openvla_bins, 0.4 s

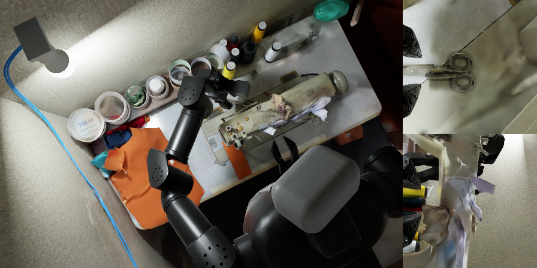R 289 24 1163, -45 -83 -34, 89 -45 -7, 33. L 121 -133 1241, 42 20 88, -27 96 -8, 33. Camera 1269, 0 -8 -100

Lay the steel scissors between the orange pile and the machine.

128 128 128 128 128 128 91 135 131 146 128 128 128 82
